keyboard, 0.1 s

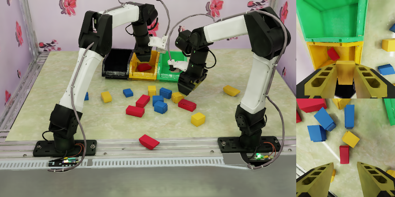R 153 671 1066, -14 98 11, 58 -1 82, 52. L -8 641 1279, 16 95 26, -14 28 -95, 30. Camera 748, 0 55 83, 100 0 0

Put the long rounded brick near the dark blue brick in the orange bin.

L> x10
